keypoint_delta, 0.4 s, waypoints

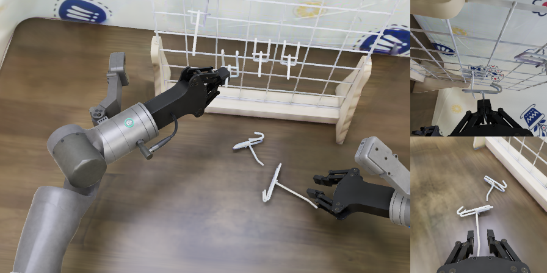R 193 835 298, -74 54 39, 49 4 87, 21. L 30 675 424, 82 6 58, -7 -98 19, 3. Camera 905, 0 90 43, 100 0 0

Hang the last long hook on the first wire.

R499502497501506493503502503 L500500500501506500500497502
